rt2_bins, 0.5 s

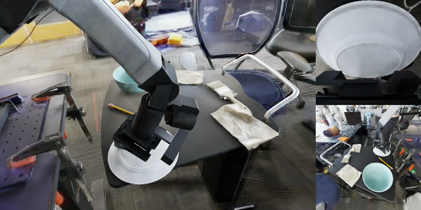R 327 -43 23, -29 28 -92, -72 -70 2, 50. Camera 338 -426 422, 20 76 -62, 95 -31 -7

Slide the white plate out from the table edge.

0 131 123 128 129 128 127 83
